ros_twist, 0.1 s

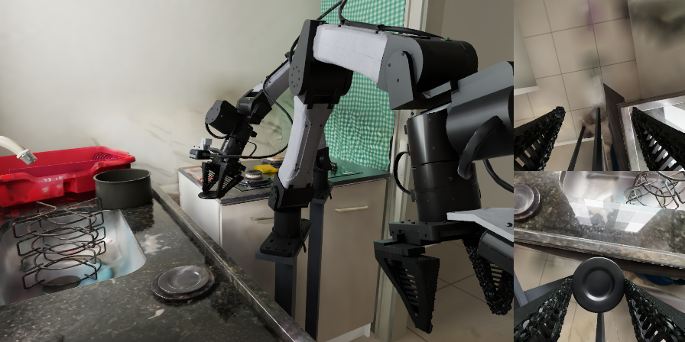R 213 153 89, 26 47 -84, 85 -52 -4, 69. L -274 573 137, -19 27 -95, 80 60 0, 93. Camera -186 922 348, 33 -91 -23, -94 -34 0

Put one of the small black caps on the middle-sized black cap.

right_twist: {linear: {x: -0.074, y: 0.266, z: 0.003}, angular: {x: -0.01, y: -0.03, z: 0.69}}
right_gripper: {position: 0.056}
left_twist: {linear: {x: 0.000, y: 0.000, z: 0.000}, angular: {x: 0.00, y: 0.00, z: 0.00}}
left_gripper: {position: 0.094}
